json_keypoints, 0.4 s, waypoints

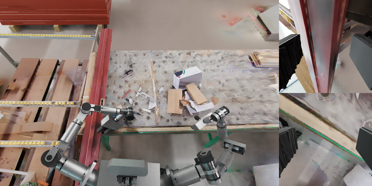R 351 -454 117, 24 2 -97, 60 -79 13, 72. L 273 244 61, -36 69 -63, 5 -66 -75, 58. Camera -106 -36 1238, 53 1 -85, 5 -100 2
{"right": {"points": [322.2, -456.6, 233.4, 323.4, -417.9, 110.9, 378.1, -490.8, 122.9]}, "left": {"points": [316.1, 161.6, 137.1, 275.3, 218.0, 31.8, 271.0, 269.7, 90.1]}}

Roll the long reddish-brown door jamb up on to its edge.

{"right": {"points": [322.2, -456.7, 233.4, 323.4, -418.0, 110.8, 378.2, -490.9, 122.9]}, "left": {"points": [320.7, 186.3, 93.1, 263.8, 249.2, -0.3, 260.4, 293.2, 63.8]}}
